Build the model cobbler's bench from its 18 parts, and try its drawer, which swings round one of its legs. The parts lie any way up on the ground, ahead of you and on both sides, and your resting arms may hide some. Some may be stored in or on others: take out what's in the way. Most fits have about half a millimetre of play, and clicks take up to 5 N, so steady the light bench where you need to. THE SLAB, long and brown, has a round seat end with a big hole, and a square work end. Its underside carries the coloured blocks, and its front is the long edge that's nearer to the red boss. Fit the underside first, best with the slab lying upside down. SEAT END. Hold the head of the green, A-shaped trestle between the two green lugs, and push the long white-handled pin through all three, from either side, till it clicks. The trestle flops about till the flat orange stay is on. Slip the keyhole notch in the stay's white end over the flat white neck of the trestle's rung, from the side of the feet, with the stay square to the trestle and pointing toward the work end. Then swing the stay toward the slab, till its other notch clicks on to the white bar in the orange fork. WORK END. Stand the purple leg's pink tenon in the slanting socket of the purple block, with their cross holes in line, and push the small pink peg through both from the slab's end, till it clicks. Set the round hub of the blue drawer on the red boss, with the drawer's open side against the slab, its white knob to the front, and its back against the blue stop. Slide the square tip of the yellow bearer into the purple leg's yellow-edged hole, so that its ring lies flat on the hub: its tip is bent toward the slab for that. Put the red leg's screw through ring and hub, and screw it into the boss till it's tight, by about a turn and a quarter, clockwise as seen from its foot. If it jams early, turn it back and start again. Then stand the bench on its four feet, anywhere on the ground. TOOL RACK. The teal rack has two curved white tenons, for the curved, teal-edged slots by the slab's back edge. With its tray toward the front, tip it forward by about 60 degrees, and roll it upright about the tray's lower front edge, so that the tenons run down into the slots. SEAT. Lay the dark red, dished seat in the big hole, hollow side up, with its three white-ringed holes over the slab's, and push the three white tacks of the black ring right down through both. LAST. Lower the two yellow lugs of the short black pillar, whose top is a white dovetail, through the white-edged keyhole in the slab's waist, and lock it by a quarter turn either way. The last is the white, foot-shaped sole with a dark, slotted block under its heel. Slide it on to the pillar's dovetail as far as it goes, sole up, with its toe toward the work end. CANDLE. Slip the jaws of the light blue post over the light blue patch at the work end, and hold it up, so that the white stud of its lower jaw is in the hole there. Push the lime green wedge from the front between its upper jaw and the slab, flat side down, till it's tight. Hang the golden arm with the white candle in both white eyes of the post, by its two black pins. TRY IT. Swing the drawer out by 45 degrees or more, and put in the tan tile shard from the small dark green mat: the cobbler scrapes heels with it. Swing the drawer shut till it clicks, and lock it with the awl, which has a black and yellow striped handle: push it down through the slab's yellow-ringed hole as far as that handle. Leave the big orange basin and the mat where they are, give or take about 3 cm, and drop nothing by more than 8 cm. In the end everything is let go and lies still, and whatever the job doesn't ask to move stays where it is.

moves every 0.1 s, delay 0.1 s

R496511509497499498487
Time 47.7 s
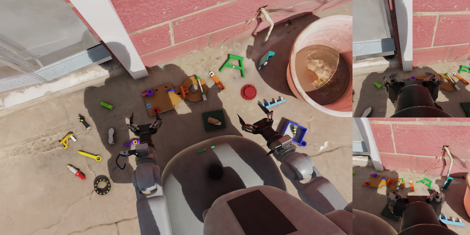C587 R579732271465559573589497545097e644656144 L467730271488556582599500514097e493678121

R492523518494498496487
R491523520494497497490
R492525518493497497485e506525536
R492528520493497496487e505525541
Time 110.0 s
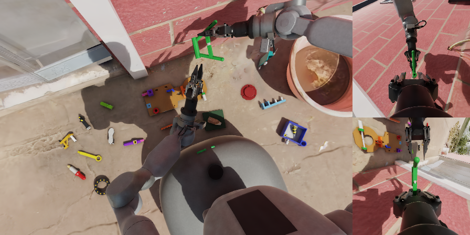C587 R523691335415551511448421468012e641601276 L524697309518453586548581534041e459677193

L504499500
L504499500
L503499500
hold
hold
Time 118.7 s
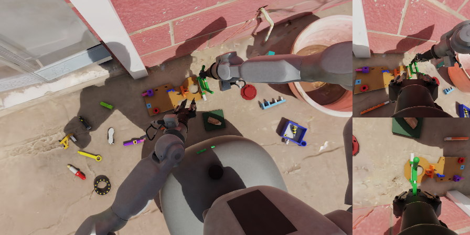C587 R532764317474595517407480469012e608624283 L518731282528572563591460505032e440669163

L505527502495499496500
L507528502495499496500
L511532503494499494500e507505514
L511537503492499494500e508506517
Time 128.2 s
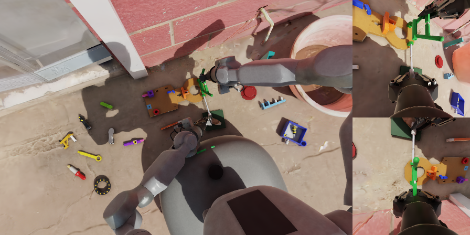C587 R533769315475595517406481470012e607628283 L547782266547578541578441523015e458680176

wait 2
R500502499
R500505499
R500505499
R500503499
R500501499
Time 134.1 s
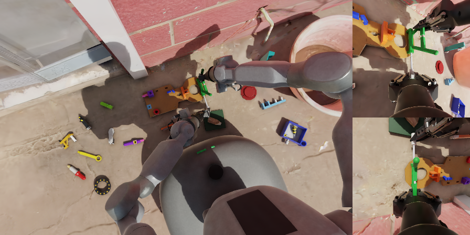C587 R533776316475596514406480473012e604634281 L545782276548578539578441522015e460680183

R501502494 L489497525
R501503492 L488497526502498501490
R501504491 L486496526502497501490
R501504489 L485495525503497501490
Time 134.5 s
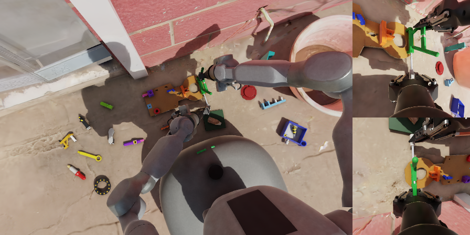C587 R533775317475596516406480473012e604634281 L545783279550579537577441522015e461680187

R501505488 L485495525503497502490
R501506486 L484495526503496502490
R502506485e504506498 L484494527503496502490
R502506484e505506498 L484494526503496502490
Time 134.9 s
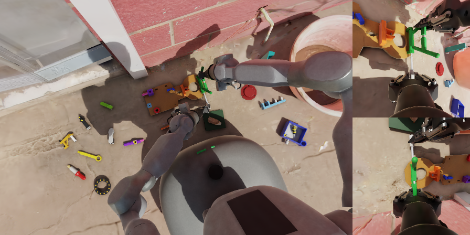C587 R532775319475595517406480473012e604634281 L545783281550579537577441522015e462680188

R502507482497499500490 L484494526503496501490
R503508483497499500490 L487495522503497501490
R502507485497499499490 L490496518
R502506486 L493497515
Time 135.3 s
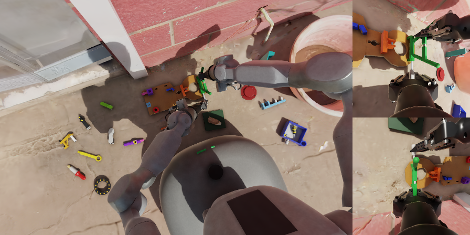C587 R532775317475595516406480473012e606635280 L541782286548578539578441523015e462679190

R502505488 L494497511
R502503492 L496498507e497497506
R501503493 L497498507e497497506
R501503493 L497498507
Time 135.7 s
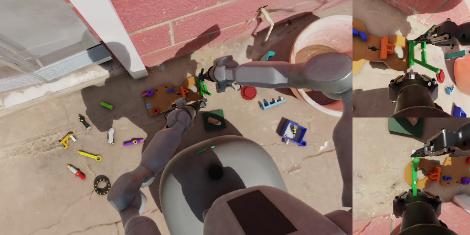C587 R533776316475596515406480473012e605635280 L541782288548578540578441523015e462678192

R502503493 L496498507
R502503493 L496498507
R501503493 L497498507
R501503493 L497498507
R502503493 L496498507
R502503493 L496498507
R502503493 L496498507
R501503493 L497498507
R501503493 L497498507
R502504493 L496497507
R502505493 L496497507
R502506493 L496496507
R502507493 L496496507
R502506492 L496496509
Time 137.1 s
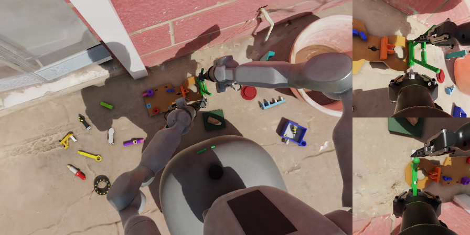C587 R533776316475596515406480473012e605635280 L541782288548578540578441523015e462678192

R502505492 L495496510
R502505492 L495496512
R502505492 L494497513e497495510
R502505492 L495497512e497495509
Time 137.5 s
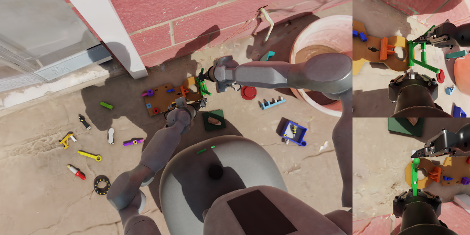C587 R532777316475596515406480473012e605636280 L541782289548579539578441523015e461678193

R502505492 L495497510
R502505492 L495496509
R502505492 L495496509
R502505492 L495496509
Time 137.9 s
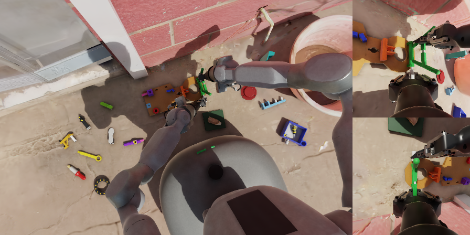C587 R532777316475596515406480473012e605636280 L540782289548579540578441523015e461677194

R502505493 L496497508
R503505493 L498497505
R504504494 L500498503
R504504494 L500498503
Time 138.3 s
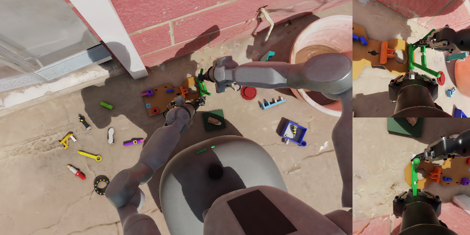C587 R532777315475596515406479473012e605636280 L539782291547579541578442523015e461677195

R504504494 L500498502
R504504494 L500498502
R504504494 L500498502
R504504494 L500498502
R504504494 L500498502
R504504494 L500498502
R504505494 L500498502
R504504494 L500498502
R504504494 L500498502
R504505494 L501498502
R504506494 L501497502
R504506494 L501497503
R504506494 L501497503
R504506494 L501497503
R504506494 L501497502
R505506494 L501497502
R505506494 L502498502
R505506494 L502498502
R505506494 L501498502
R505506494 L502498502
R505506494 L502498502
R505506493 L501498502
R505506493 L501498502
R505506493 L502498501
R505506493 L502498501
R505506493 L502498502
R505507493 L502497502
R505508493 L503497502
R505507493 L503497502
R505507493 L503497502
R505507493 L503497502
R505507493 L503497502
R505507493 L503497501
R506507493 L503497501
R506507493 L503498501
R506507492 L503498501
R506507492 L503498501
R505507492 L503498501
R505507492 L503498501
R506507492 L503498501
R506507492 L503498501
R506507492 L503498501
R505507492 L503498501
R503504496500500500490 L501499501
R500501499 L500500500
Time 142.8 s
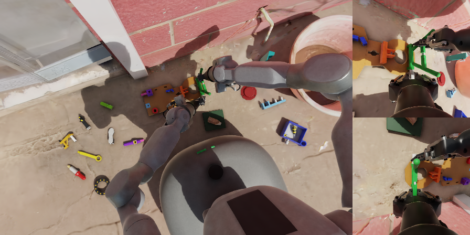C587 R531777316474595515406479473012e605636280 L539782291546579541578442524015e461677195

R501501498500500500514 L501500500500500500514
R501502497499500500506 L501500499500500500510
R501502498 L501502497499501500508
R501498506 L503511484497502501500
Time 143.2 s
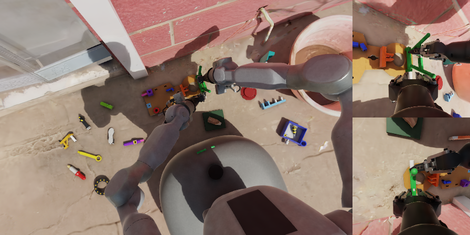C587 R531778314474596514406478472019e605636280 L538778296547577544577440523024e460676196

R500497508 L502514483497502501500
R500497507 L502511486
R501497506498499498500 L497502490
R501497504493498497500 L494494491
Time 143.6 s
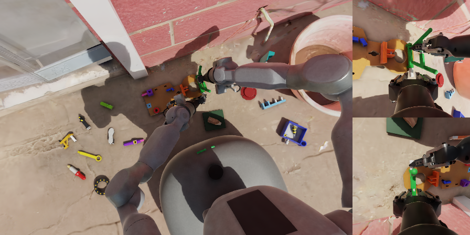C587 R532778314475596512406479472018e604636280 L539780292547578541578441523024e459676194

R499496505494499498500 L492488491
R498497505497500499500 L493486492
R498499501498500499500 L495487493
R498499501498499500500 L497490494
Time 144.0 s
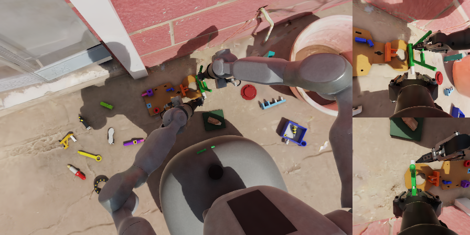C587 R532777315477597505406479473018e602636280 L536776290546578541578442523024e456675192

R498499501 L497493495
R500499502499500500500 L497494496
R499499500498500499500 L496494496
L497494495
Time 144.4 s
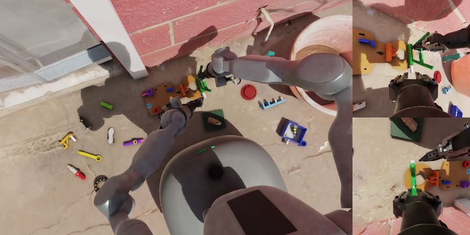C587 R532777315478597502406479473018e601636280 L534773288547578541578442523024e453674190

R498499500498499500500e500505498 L496494496
Re502505498 L498497497
R502500501499501500482 L499499498
R503500501500501499482 Le497497503
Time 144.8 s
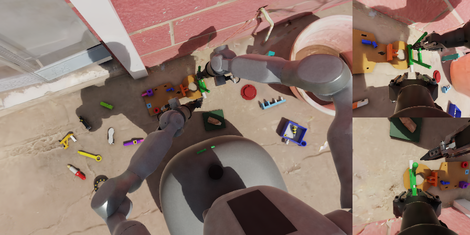C587 R531777315477597501406479472015e601637280 L533771287547578541578441523024e451673189

R501500500499500500488 Le497497503
R500500499499500500489
R500500500500500500489
hold
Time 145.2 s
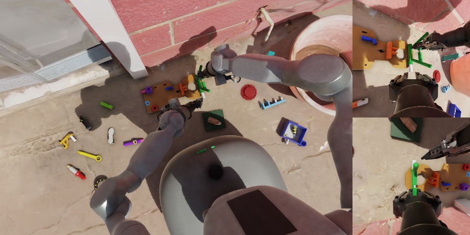C587 R532777315478597501406479473012e601637280 L533771287547578541578441523024e451673189

hold
hold
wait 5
R500500500500500500514
R500500500500500500509
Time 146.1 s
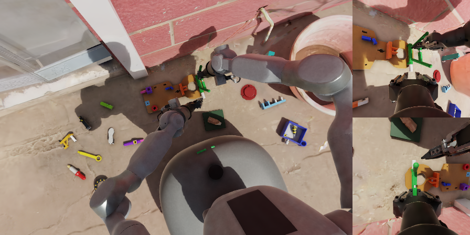C587 R532777315478597501406479472012e601637280 L533771287547578541578441523024e450673189

R501500500500500499507
hold
hold
hold
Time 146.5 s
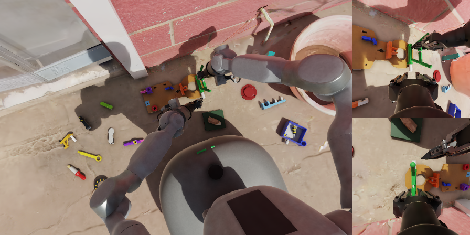C587 R532777315478598501406479472020e601637280 L533771287547578541578441523024e450673189

R499499504499500500500
R499497506498500499500
R500497507
R498497508499500499500
R498497508498499499500
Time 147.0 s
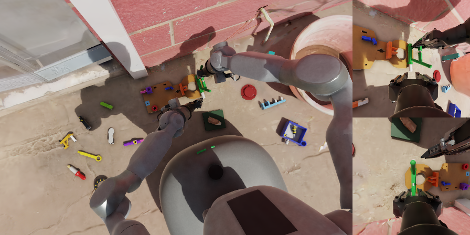C587 R532776316479598497406479472020e599637279 L533771287547578541578441523024e450673189

R498497508498500499500
R499498507
R500498506499500499500
R500499503
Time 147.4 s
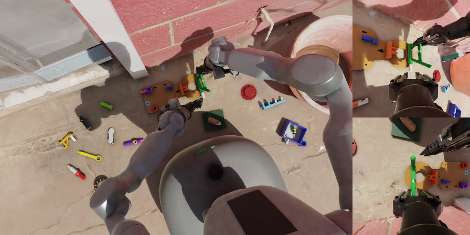C587 R531775318480598495406480472020e596638279 L533771287547578541578441523024e450673189

R500500502
R500501501500500500480
R501501501500500500480
R501500500500500500488
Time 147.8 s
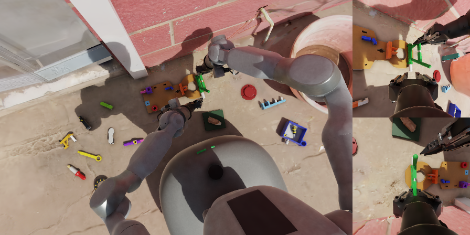C587 R531775319480598495406480472012e595638279 L533771287547578541578441523024e450673189

R500500500500500500489
R500500500500500500489
R500500501500500500489
hold
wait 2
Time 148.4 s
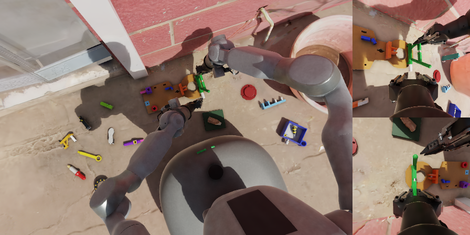C587 R531775319480598495406480472012e595638279 L533771287547578541578441523024e449672189

hold
L491500493504506502500
L482501487508513504500
L475503482508515506500
L477502482509515505500
L479501482509516505500
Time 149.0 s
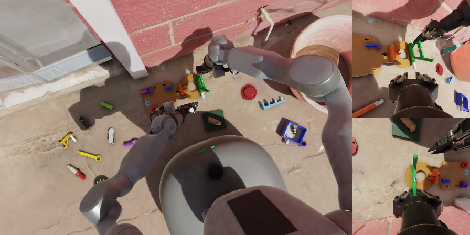C587 R531775319480598495406480472012e595638279 L526771282550576541583444503024e443668187

L476503482509515505500
L478501484509515505500
L477503482509515505500
L477502483509516505500
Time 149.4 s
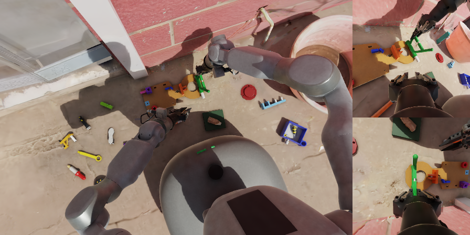C587 R531775319480598495406480472012e595638279 L517771275554574540584451476024e436662185

L475503482509515505500
L475503484509515505500
L476504482508515505500
L475503484509515505500
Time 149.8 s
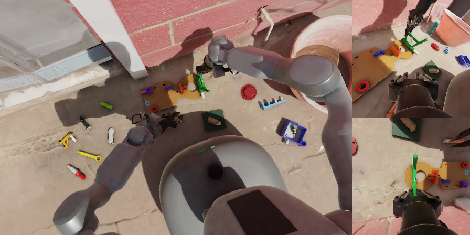C587 R531775319480598495406480472012e595638279 L508772268559572537578461451024e430656183

L474504483509515506500
L474504482509515506500e493493491
L476503483509515505500e494494491
L475503484509514505500
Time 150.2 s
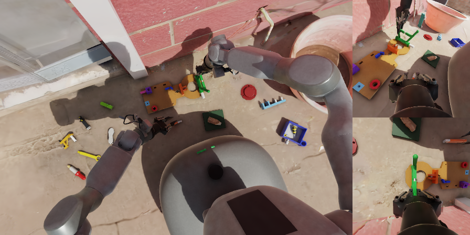C587 R531775319480598495406480472012e595638279 L498772260562571533565477427024e427651181

L475504483509515505500
L484503490505508503500
L485503492504507503500
L486501490505510503500
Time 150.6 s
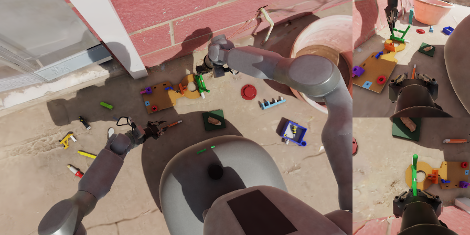C587 R531775319480598495406480472012e595638279 L492773255564571530553487416024e425649179

L482503490505509504500
L488503495503504502500
L493502495502504501500
L492502494503505502500
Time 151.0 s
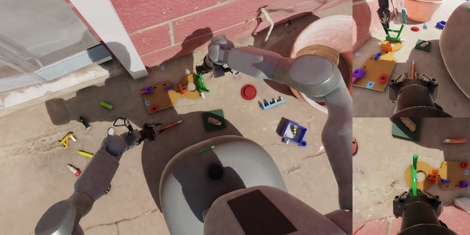C587 R531775319480598495406480472012e595638279 L487773253565571528545493411024e424647179

L491502494503504502500
L491501495502504502500
L492502496502504502500
L492501497503504502500
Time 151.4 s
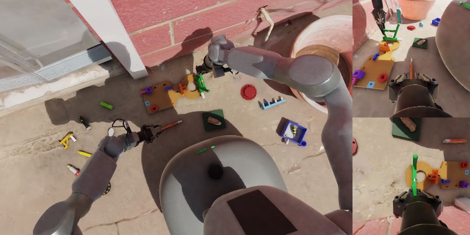C587 R531775319480598495406480472012e595638279 L485773251565571526540497408024e423647178

L492502495502504502500
L494501498
L497501500
hold
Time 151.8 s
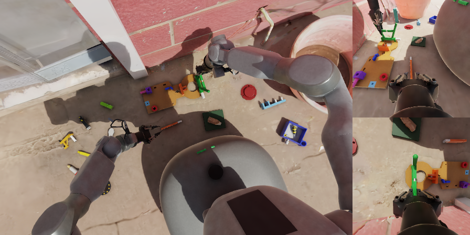C587 R531775319480598495406480472012e595638279 L483773250565572525536500407024e423646178

hold
hold
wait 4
L510511504501500499500
L521521508
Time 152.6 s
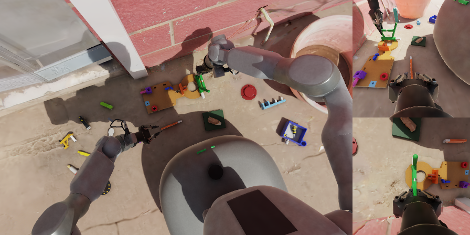C587 R531775319480598495406480472012e595638279 L482774250565572526536501407024e423647179

L518517504
L512514504499499500506
L511517506500499500506
L517516505500500499505
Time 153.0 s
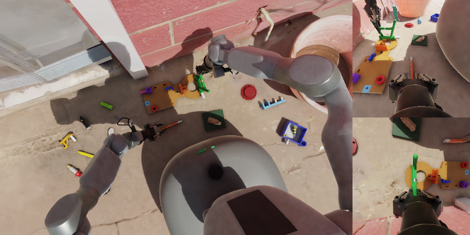C587 R531775319480598495406480472012e595638279 L489781252565571526536501407027e428652183

L512514504
L505510503
L505507502
L503504500500500500470
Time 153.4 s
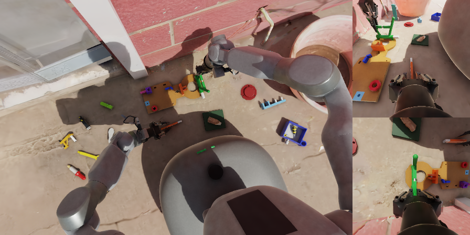C587 R531775319480598495406480472012e595638279 L494785254566571526536500407030e432657186

L502502500500500500470
L500501499500500500481
L500501500500500500493
L501501500500500500493
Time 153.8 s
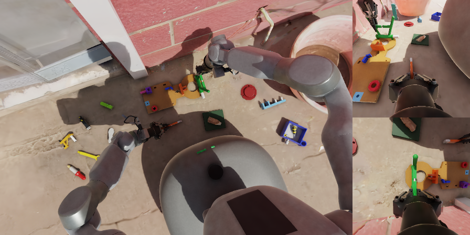C587 R531775319480598495406480472012e595638279 L494786254566571526536501407008e432657186

L501501499500500500493
L501496499
L501491499
L500479500
L500470503
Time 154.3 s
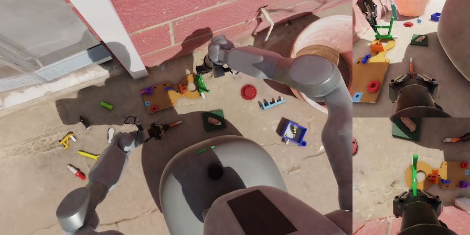C587 R531775319480598495406480472012e595638279 L494783253565571525536500407008e430655184

L502465503
L504464503e486484484
L503477504e492492489
L503490504
